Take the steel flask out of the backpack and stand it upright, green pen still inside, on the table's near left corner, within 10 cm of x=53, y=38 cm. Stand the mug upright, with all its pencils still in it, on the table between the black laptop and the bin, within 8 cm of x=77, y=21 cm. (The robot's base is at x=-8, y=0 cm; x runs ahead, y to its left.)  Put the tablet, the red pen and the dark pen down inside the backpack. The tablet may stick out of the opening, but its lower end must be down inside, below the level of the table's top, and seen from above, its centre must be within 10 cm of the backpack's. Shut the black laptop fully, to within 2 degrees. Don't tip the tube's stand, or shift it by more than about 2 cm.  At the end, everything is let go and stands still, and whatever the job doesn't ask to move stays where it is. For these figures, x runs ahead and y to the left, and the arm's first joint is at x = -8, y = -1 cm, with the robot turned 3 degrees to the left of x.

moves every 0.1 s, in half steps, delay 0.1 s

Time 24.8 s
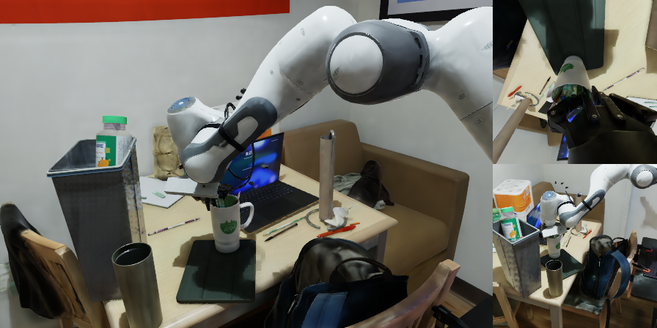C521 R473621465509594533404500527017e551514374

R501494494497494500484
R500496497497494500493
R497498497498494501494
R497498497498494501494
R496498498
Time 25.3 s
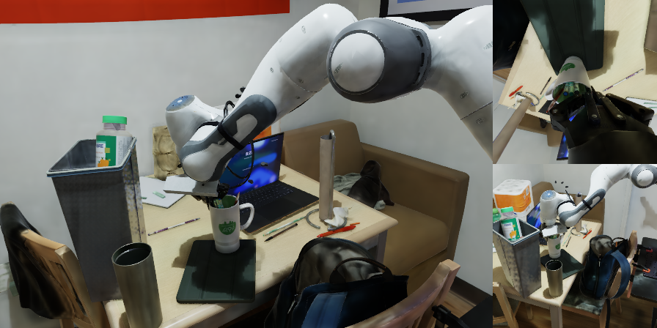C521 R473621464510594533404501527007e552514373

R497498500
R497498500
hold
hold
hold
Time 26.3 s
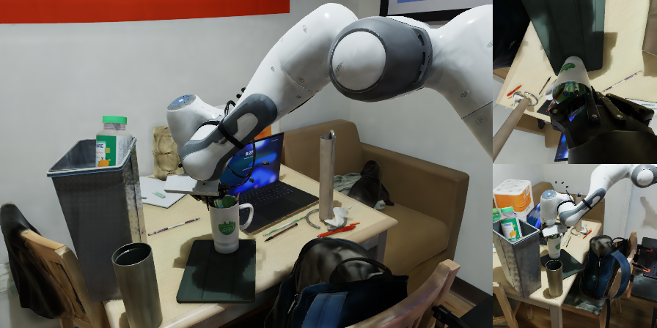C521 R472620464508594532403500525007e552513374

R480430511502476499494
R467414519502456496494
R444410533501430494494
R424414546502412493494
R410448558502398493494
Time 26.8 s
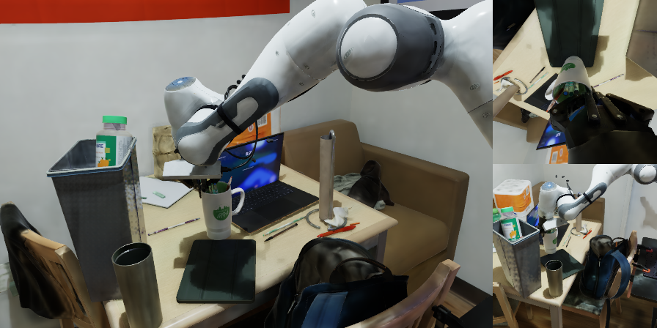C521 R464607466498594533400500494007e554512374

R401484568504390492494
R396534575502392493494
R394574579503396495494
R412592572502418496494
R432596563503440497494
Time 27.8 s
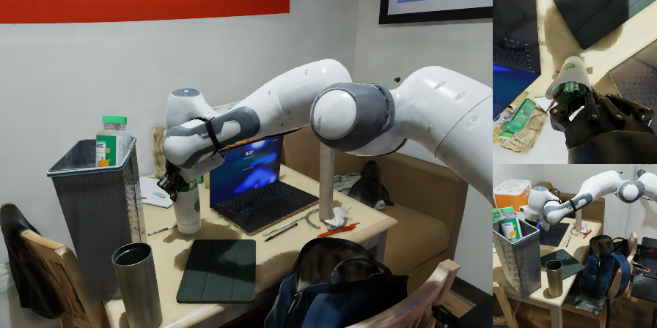C521 R443620477476594524439504421007e549540386

R494524512
R494524512
R496526511
R496522511
R497518513
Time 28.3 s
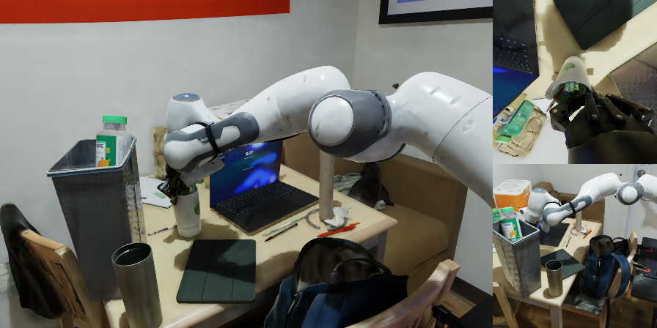C521 R443622477476594523439504421007e548542386

R496512514
R496510514
R496506514
R499500514
R503500513
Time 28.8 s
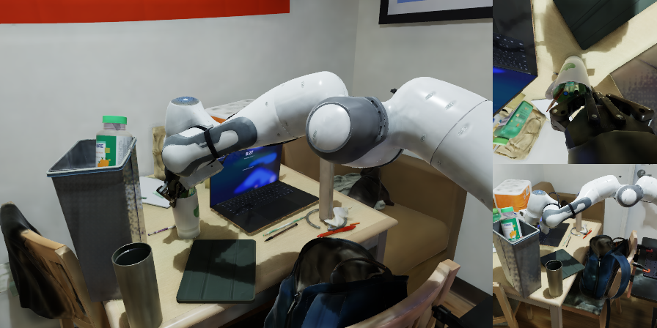C521 R442624477476594524439504421007e547545385

R506500511
R506500508
R507500505
R504500502
hold
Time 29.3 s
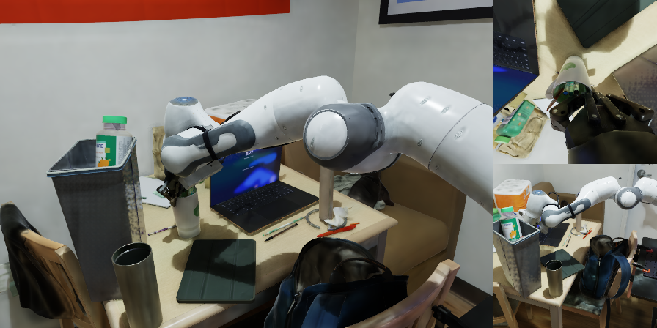C521 R442624479477594525438505421007e546547385

hold
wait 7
R503500497499500498520
R503500497499500498520
R503500497499500498519
R499500496500500500510
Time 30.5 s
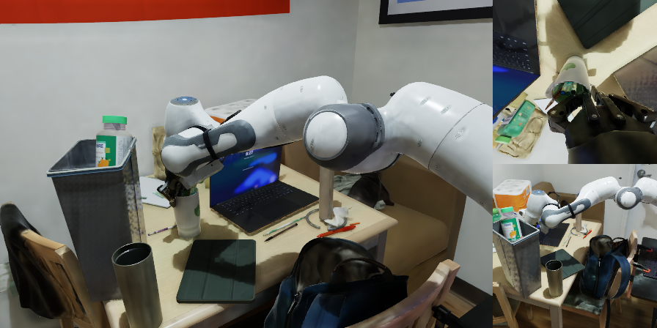C521 R443624479477594525438506421021e546547385

R501474494
R502448490
R511406473
R521376452497498500500
R533366411494496499500
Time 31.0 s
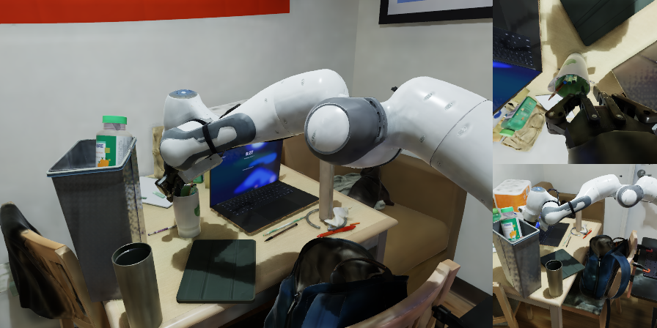C521 R442617479476594526439507421027e548542384

R544372377491494502500
R561418353485482504500
R578466342481470508500
R585564377476458509540
R585642418476450509540
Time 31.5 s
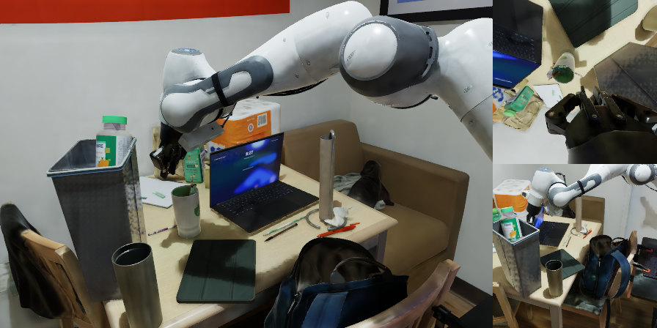C521 R447595462470594517451500413030e559518383

R569678467477448513540
R546682496478450520540
R521666514478452523540
R504654520480454526533
R489622524483462524524
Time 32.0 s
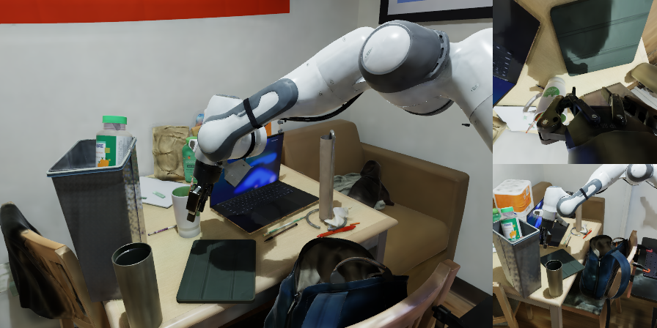C521 R461627458467594495479487403069e569523391

R482598522484470521515
R475552517488482517506
R472518513491492515500
R472494510494498512500
R477484506498500510500
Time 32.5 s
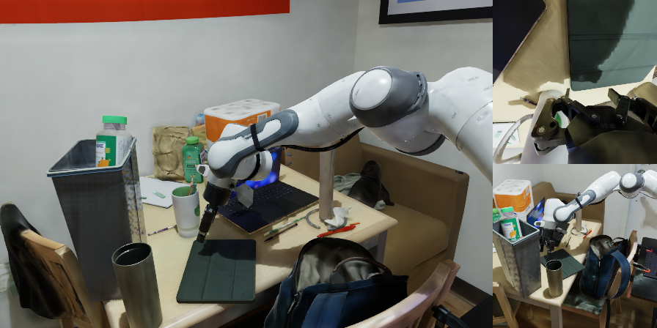C521 R463644461462591483496480402089e569540398

R480484504496500508500
R483488501498500507500
R487494503497502505500
R491500502
R496502501
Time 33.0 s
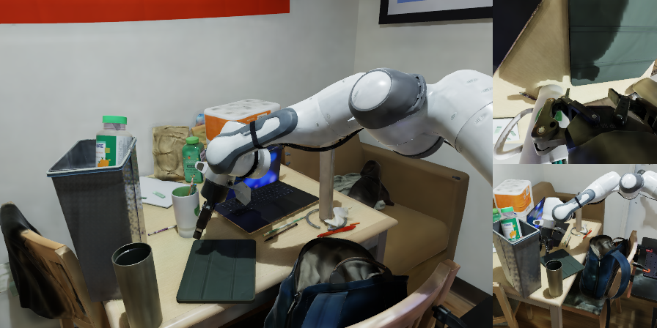C521 R460642461460590482497479402089e569541398

hold
hold
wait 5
R503516500
R501532502503500500500
R501544502
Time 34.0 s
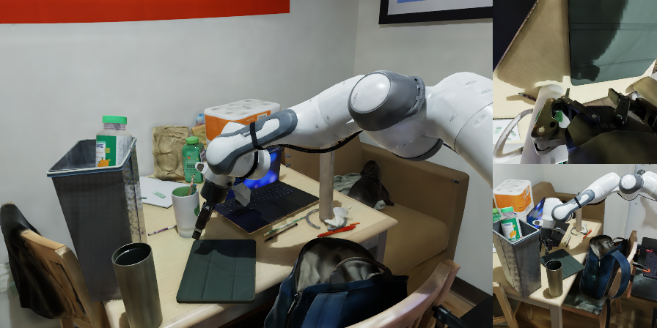C521 R460643461459589481497478403089e569542398

R501552504
R498550510
R496544514
R494536515506500501500
R493530513507500499500
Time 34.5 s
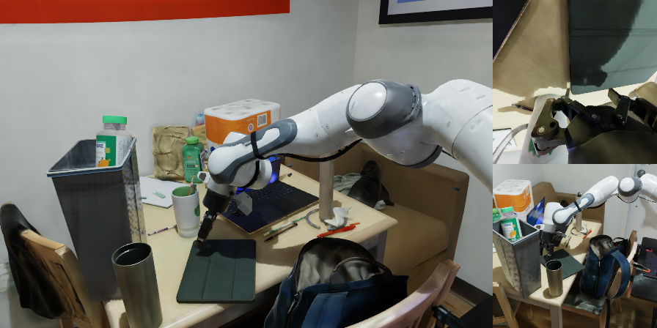C521 R461650460459589479498476403089e569546399

R493526513507502499500
R492524512507502499500
R492520512507502499500
R494516512507502499500
R494510505507502499500
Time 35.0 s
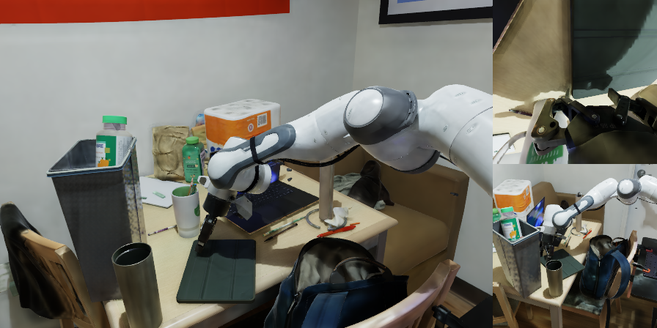C521 R461653460459589479498476403089e568549399

R493508495507500499500
R494508487507498499500
R497508477506498498500
R500508472506494498500
R505508465506492498500
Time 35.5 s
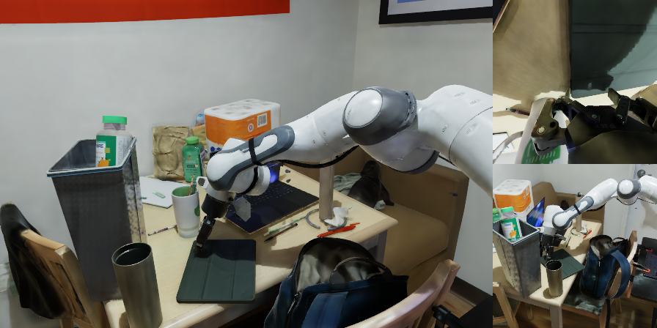C521 R459653459458589480498477403089e567549399

R507506461505490496500
R508506452503488497500
R508506447502486496500
R509506441502486496500
R509506438502486496500
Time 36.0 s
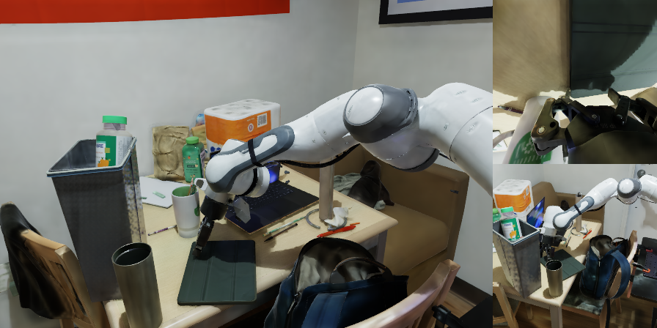C521 R459653457458589479503479402089e567547399

R511506437501486494500
R512504436499486496500
R514504437499486496500
R515504436499486496500
R515504436501484494500
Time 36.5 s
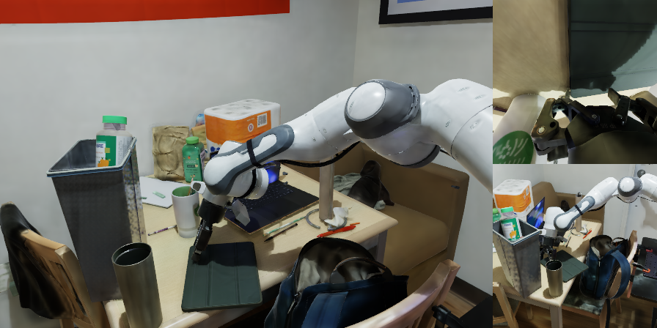C521 R458653452460589477510479403089e568545398

R515504436501484494500
R514504435501484494500
R514504445501488494500
R516504453501490494500
R518504462501492494500
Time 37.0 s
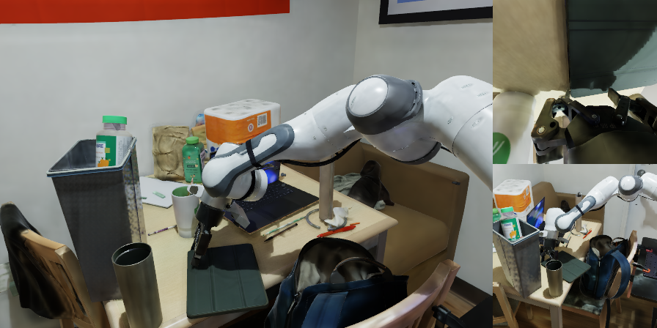C521 R458653446461588475515479403089e568544398

R518504468501494494500
R518504468501496494500
R518504468501496494500
R517504471499496496500
R515506475
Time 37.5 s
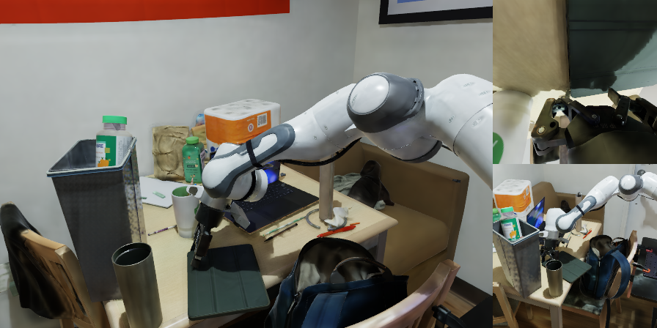C521 R458653444462589474518480404089e569542398

R512506480
R510506487
R505504496
R503504500
R500504503
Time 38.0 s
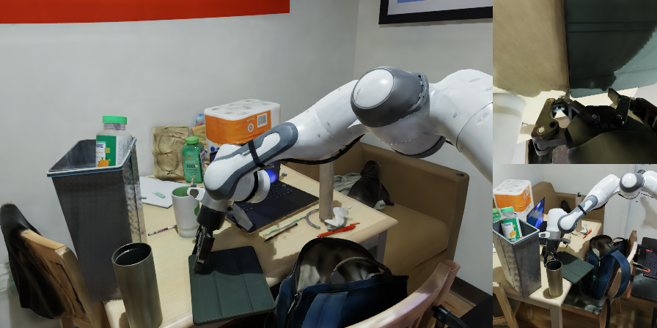C521 R460654441463589473519479404089e570541398

R500504503
R500504503
R500504503
R500504503
R500504503
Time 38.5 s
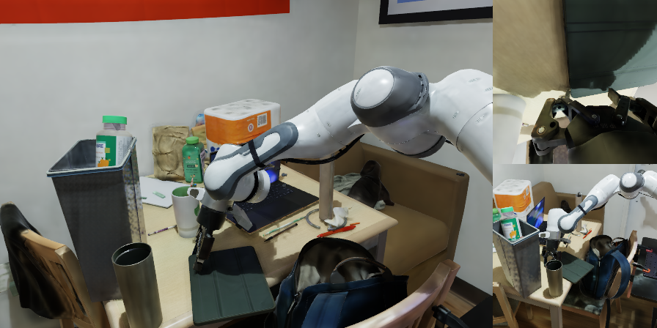C521 R460653441463589473518479404089e570540398

R500504503
R500504503
R500504503
R501478517
R501454530
R505410557503506500500
R504366584504514505500
R506332603509526511500
R509318606508536516500
R513316605510544518500
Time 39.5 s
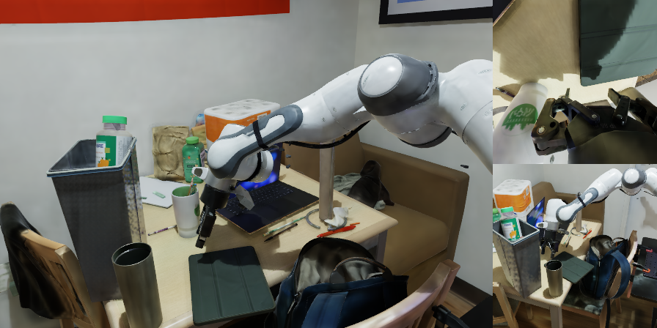C521 R462639453461590479509481402089e573534398

R515322601509546521500
R516332603512550521500
R517338607513552523500
R522352619516554523500
R528366632518556522500
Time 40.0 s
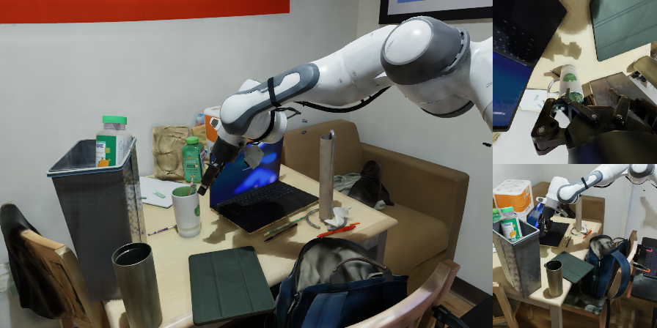C521 R467606477447585502477488403089e580520394

R534388650519558520460
R536404662521558519460
R532426675522558518460
R525440683522558518460
R518456687525556518460
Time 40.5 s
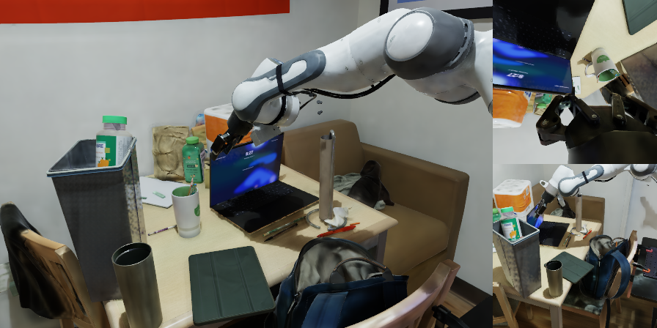C521 R479592506448579532443496418058e579519393

R512472689525554518460
R501484666524544517460
R495490646523536515461
R481490600520522512471
R475488564515510509480
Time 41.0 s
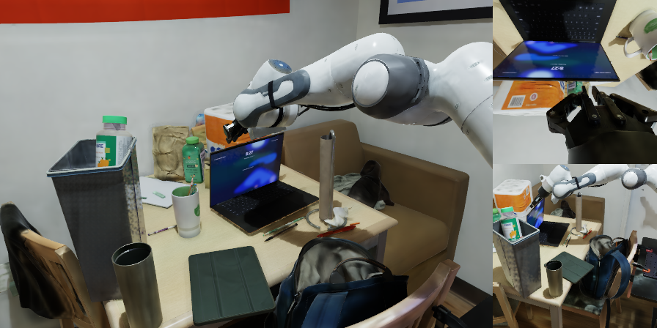C521 R486591530456573552423499437016e571531396

R473484537512504506489
R477480526509500505500
R482482519508500504500
R484484515507500502500
R487484513507500502500
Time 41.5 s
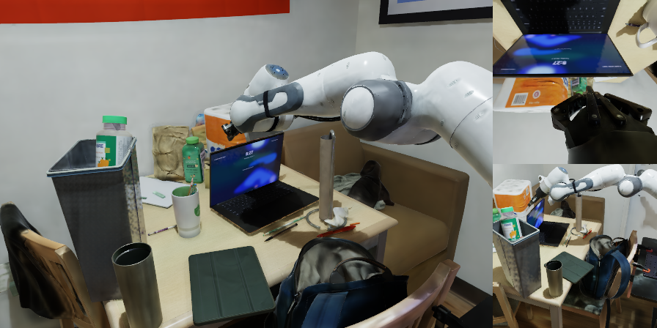C521 R484591535456570556421499439000e567539397

R492480512
R499474511
R503476510
R505484506
R504494502
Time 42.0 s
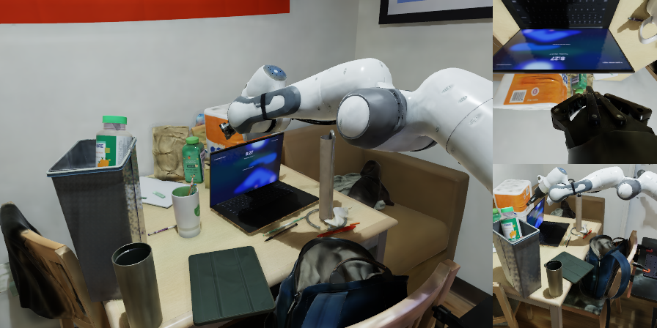C521 R482589537456568558420500439000e566542397

hold
R500504497
R500504497
R500504497
R500502497
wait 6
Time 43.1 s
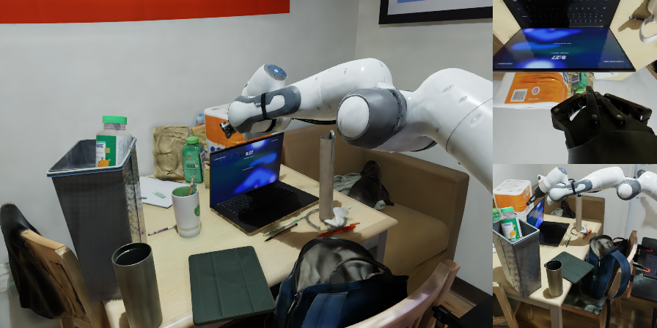C521 R482589537456568558420500440000e566543397

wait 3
R499516498
R497534500
R497550497
R500560497500498500500
R515554480
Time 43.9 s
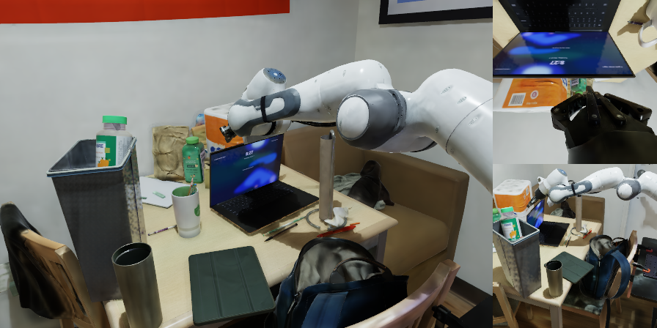C521 R482593535456569557421500439000e566542397

R532542464
R550532441
R565526419
R579538397493498495500
R588550383493498495500
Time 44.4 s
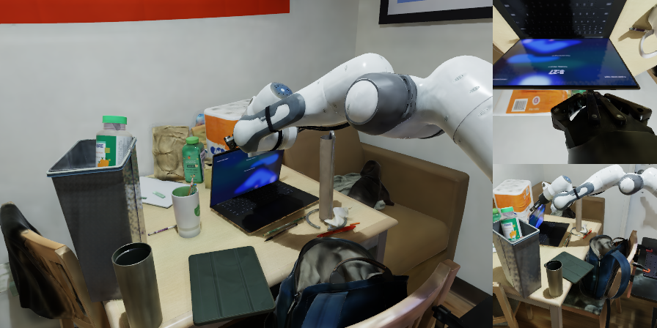C521 R486599531455566560420500440000e570535397

R591568374489498493500
R590580373489496493500
R582590379483496488500
R573592390480496485500
R561592407476498480500
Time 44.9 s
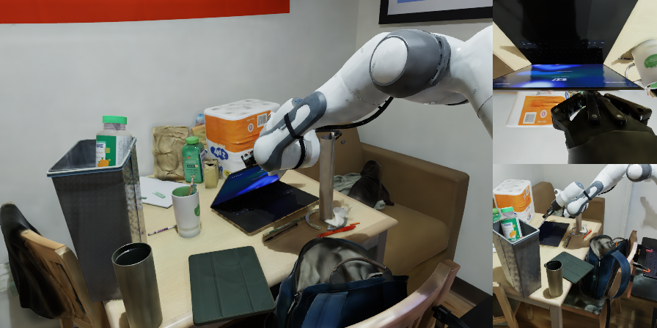C521 R500612514457570556420499440000e578520394

R549588421475498479500
R539588437475498479500
R531584449474500480500
R522576464476500483500
R514568476480502485500
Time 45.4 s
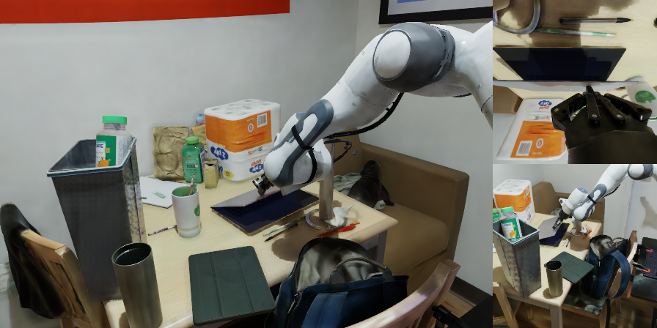C521 R510632500467584543421500438000e578517392

R504562486483502488500
R498560494485504491500
R491554502488504494500
R488548510491504495500
R484542515492504496500
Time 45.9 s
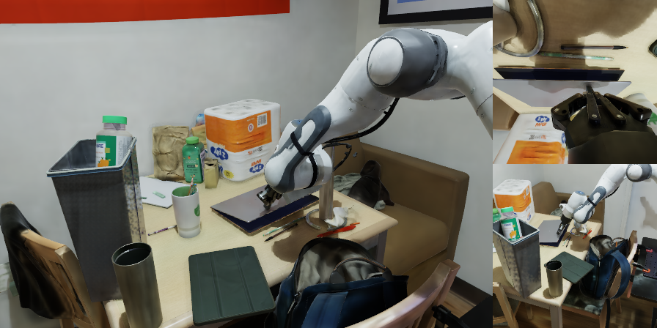C521 R514641495473590535422501438000e577519393

R483538517493504498500
R481532518
R480528519
R480524519
R481524518
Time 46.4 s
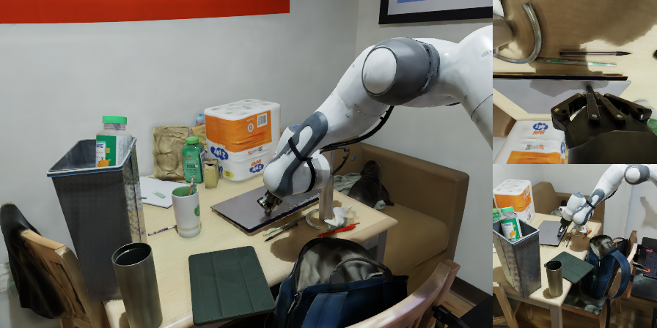C521 R514646495475591533422500438000e575522394

R481524518
R481524518
R481524518
R480524519
R480518519
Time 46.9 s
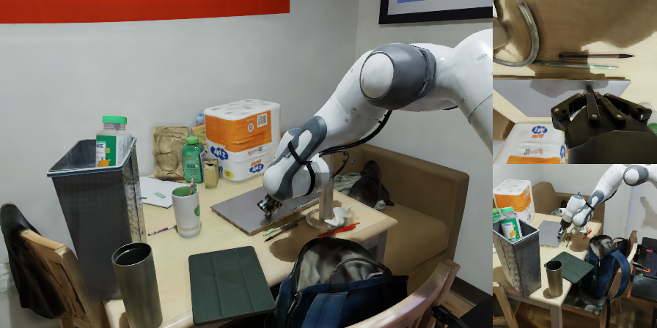C521 R514648495475591532421500438000e575524395

R481516518
R480516516
R480516516
R480516516
R480516516
R483516514
R488516510
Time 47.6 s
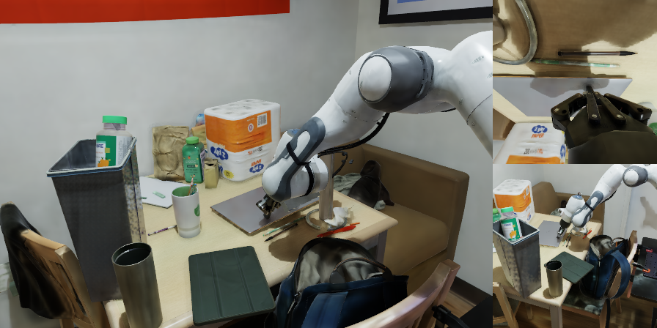C521 R513649496475591533421500438000e574525395

R500500500500500500500
hold
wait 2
R503474497500502500500
R505448496500504500500
R526440484506532501500
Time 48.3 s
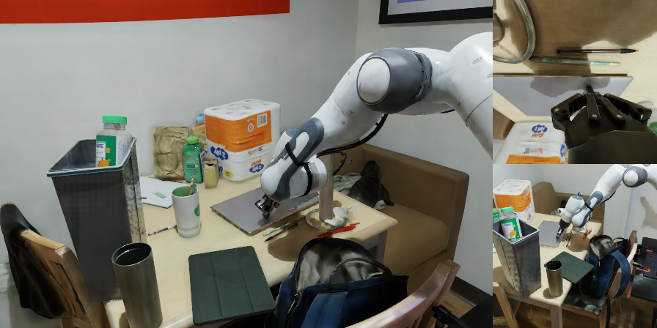C521 R512648497475591533421500439000e573525394

R547432472508558501500
R564440455514580501500
R570448440517592505500
R572456434518598506500
R578466434519600508500
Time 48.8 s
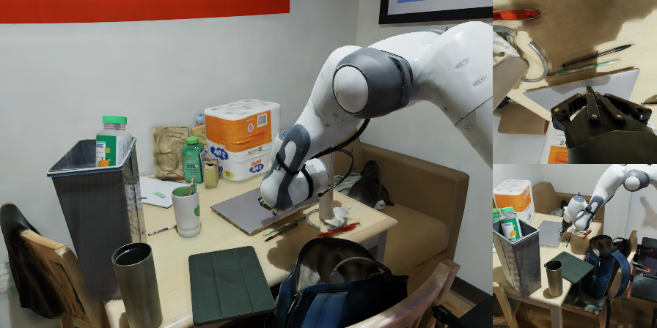C521 R521644494492589546403504475000e558520383

R582472436519598505500
R587484442520598502500
R589496448517598499522
R587502452517598496522
R588506457516598492519
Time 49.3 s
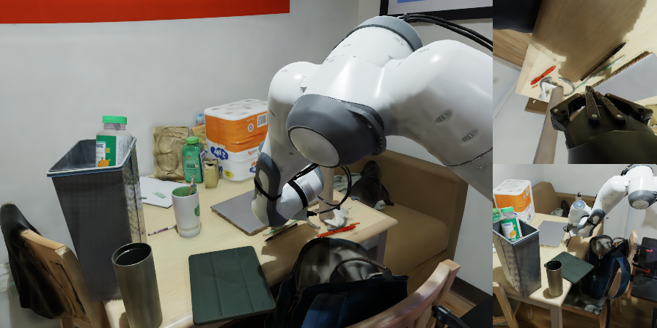C521 R534639483523583550407503538008e535523359

R588508459515596490510
R585508465515594490500
R582510467514592489500
R571512473511578491500
R559512478509566492500
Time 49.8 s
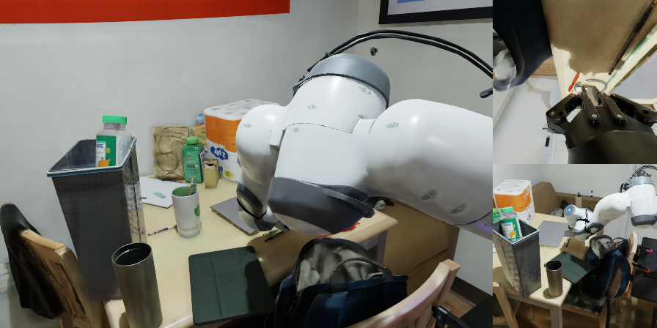C521 R547639474554577534445502583023e525536347

R543512486505542496500
R528514493500526500500
R519514495497514503500
R516514495495510504500
R516512495495508504500
